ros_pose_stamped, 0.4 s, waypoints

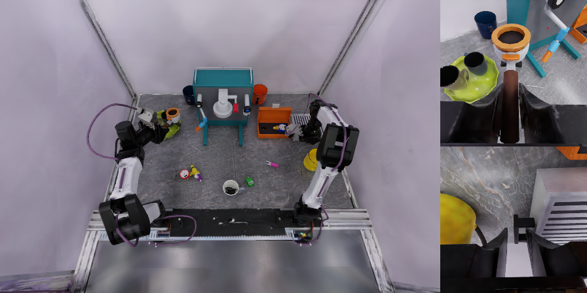R 379 -428 44, -1 -2 -100, 100 1 -1, 30. L 351 286 205, 83 -49 -27, -50 -86 4, 22. Camera -171 29 951, 50 1 -87, 0 -100 -1
right_pose: {position: {x: 0.3790, y: -0.4276, z: 0.0441}, orientation: {x: 0.703, y: 0.711, z: -0.008, w: 0.003}}
right_gripper: {position: 0.0297}
left_pose: {position: {x: 0.3512, y: 0.2859, z: 0.2045}, orientation: {x: 0.771, y: -0.196, z: 0.581, w: 0.172}}
left_gripper: {position: 0.0218}

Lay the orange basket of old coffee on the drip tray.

right_pose: {position: {x: 0.3761, y: -0.4137, z: 0.0851}, orientation: {x: 0.703, y: 0.711, z: -0.007, w: 0.002}}
right_gripper: {position: 0.0303}
left_pose: {position: {x: 0.3431, y: 0.2774, z: 0.2070}, orientation: {x: 0.765, y: -0.211, z: 0.580, w: 0.183}}
left_gripper: {position: 0.0000}
